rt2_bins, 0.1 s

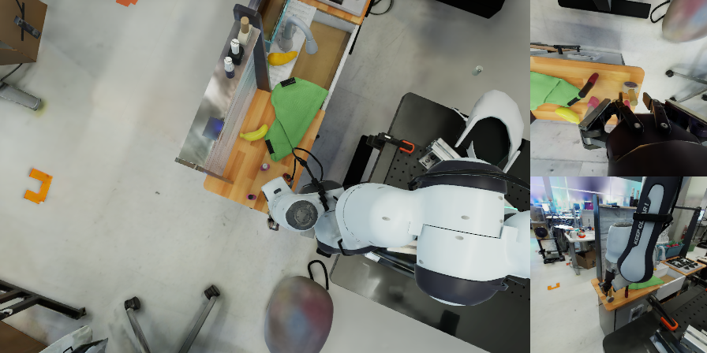R 546 176 68, 17 3 -99, -16 99 0, 47. Camera 584 162 1259, 2 -5 -100, -91 -42 0

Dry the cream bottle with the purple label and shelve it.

0 128 128 128 128 128 128 128
